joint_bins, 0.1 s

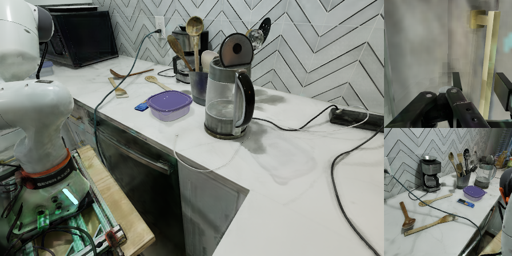R joints 63 45 36 -117 -98 100 62, 573 -128 -126, 17 -85 -50, -9 50 -86, 39. Camera -599 -59 403, 63 -53 -57, -66 -75 -2

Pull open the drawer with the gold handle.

128 128 127 128 126 128 129 115
